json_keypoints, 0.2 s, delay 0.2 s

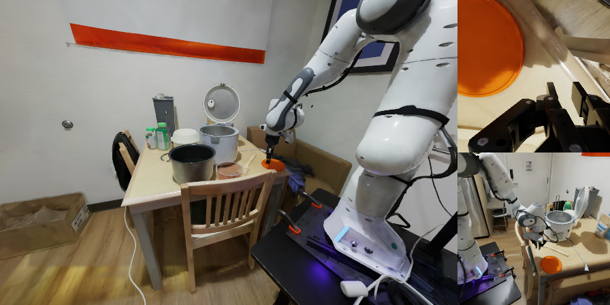R 434 -120 87, 1 -3 -100, -49 87 -3, 23. Camera 16 574 481, 67 -61 -42, -65 -76 5
{"arm": {"points": [432.8, -116.9, 207.3, 444.6, -139.3, 88.0, 423.5, -101.5, 86.7]}}

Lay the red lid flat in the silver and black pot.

{"arm": {"points": [428.7, -178.6, 173.3, 439.7, -198.2, 53.4, 418.1, -160.3, 53.2]}}
